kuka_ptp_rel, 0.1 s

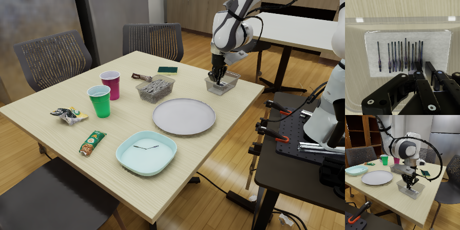R joints -34 31 4 -129 -7 160 -8, 459 -258 24, 0 0 -100, 33 95 0, 13. Camera 215 790 583, 35 -74 -58, -91 -42 -1

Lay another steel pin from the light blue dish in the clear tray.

PTP_REL {A1 0.01, A2 -0.06, A3 0.00, A4 -0.05, A5 0.00, A6 0.01, A7 0.01}
GRIP(18.1)
